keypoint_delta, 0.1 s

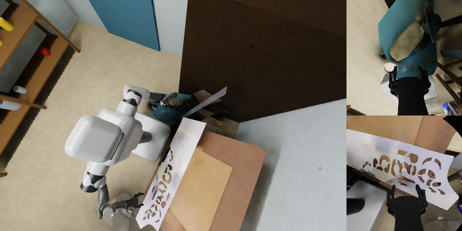R -253 1141 -488, 80 60 0, -2 2 -100, 72. L -57 1380 359, 6 100 5, 67 -1 -74, 71. Camera 1492, 0 99 17, 100 0 0

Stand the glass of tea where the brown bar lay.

L456503527491502489503500510
